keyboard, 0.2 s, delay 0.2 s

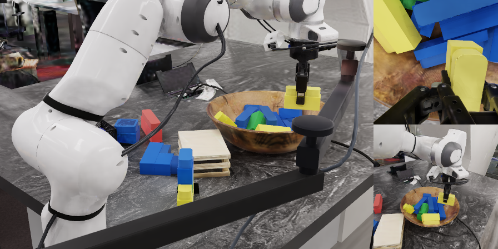R 311 431 1269, 1 100 0, 25 0 97, 32. Camera 558, 0 37 93, 100 1 0

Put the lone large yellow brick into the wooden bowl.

> r1 x32
